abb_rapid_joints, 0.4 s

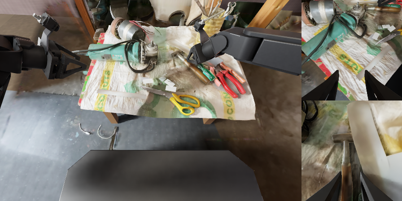R joints -67 39 88 -88 -83 -17 40, 651 -142 33, 43 37 -82, 52 -85 -11, 32. L joints 16 -44 -4 107 66 -30 -70, 527 250 133, 48 -59 -65, -77 -64 1, 43. Torso joints 340. Base. Camera 219 26 431, 50 1 -87, 0 -100 -1
T_ROB_R: MoveAbsJ [-67.0,39.4,87.8,-88.3,-82.9,-17.1,40.5], vmax, fine, tool0;
T_ROB_R: g_MoveTo 31.8;
T_ROB_L: MoveAbsJ [16.3,-44.3,-4.1,106.7,65.7,-30.4,-69.9], vmax, fine, tool0;
T_ROB_L: g_MoveTo 43.3;
Set_torso [340.0];
Set_base [0.0,0.0,0.0];

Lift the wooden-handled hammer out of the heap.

T_ROB_R: MoveAbsJ [-66.4,38.8,88.1,-87.5,-82.4,-16.6,39.5], vmax, fine, tool0;
T_ROB_R: g_MoveTo 31.7;
T_ROB_L: g_MoveTo 43.7;
